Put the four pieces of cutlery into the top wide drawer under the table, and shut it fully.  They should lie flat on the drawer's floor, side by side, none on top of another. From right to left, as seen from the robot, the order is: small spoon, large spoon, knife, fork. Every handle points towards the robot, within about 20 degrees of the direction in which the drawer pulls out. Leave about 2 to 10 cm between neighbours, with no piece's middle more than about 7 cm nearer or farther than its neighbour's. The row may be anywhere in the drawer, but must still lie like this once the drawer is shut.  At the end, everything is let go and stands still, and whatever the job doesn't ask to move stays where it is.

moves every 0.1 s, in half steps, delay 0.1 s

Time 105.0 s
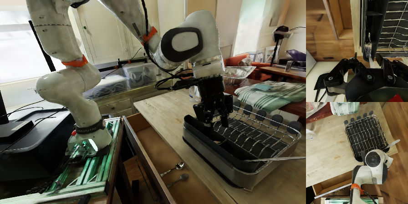C525 R546571330512594469592501539058e438449368

R522510502
R514506499
R506502499
hold
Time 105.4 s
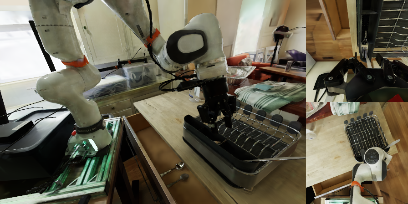C525 R549572331513594469592500539058e441450368

R496496498
R496496500
R494496499
R494496501
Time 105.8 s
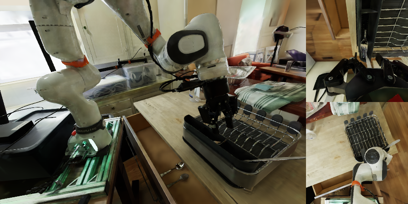C525 R550572331513594468592500539058e441450367

R494496501
R494496501
R494496501
R494498501
R494498501
R494500501
R494502501
R494502501
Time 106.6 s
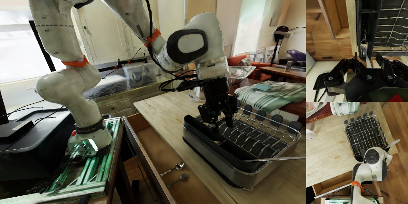C525 R550572331513594468592500539058e441450367

hold
hold
hold
hold
